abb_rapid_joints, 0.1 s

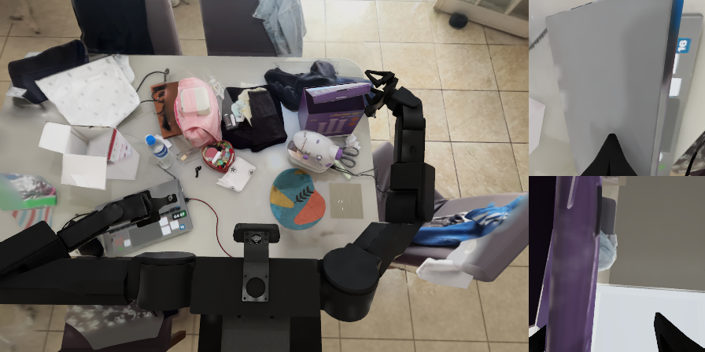R joints -52 40 26 -56 50 16 -51, 648 -350 287, 71 69 -14, 10 9 99, 69. L joints 12 -92 -43 131 48 -16 -59, 228 363 151, 21 7 -97, -91 -35 -22, 0. Camera 2 -17 1172, 32 0 -95, 2 -100 0
T_ROB_R: MoveAbsJ [-52.1,40.4,25.9,-55.8,50.5,15.7,-51.0], vmax, fine, tool0;
T_ROB_R: g_MoveTo 69.5;
T_ROB_L: MoveAbsJ [12.4,-92.0,-43.1,131.1,47.6,-16.1,-59.5], vmax, fine, tool0;
T_ROB_L: g_MoveTo 0.0;

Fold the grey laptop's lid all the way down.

T_ROB_R: MoveAbsJ [-53.7,39.6,25.4,-55.7,50.2,16.2,-49.7], vmax, fine, tool0;
T_ROB_R: g_MoveTo 70.0;
T_ROB_L: MoveAbsJ [9.3,-89.0,-46.5,130.8,45.3,-15.2,-59.5], vmax, fine, tool0;
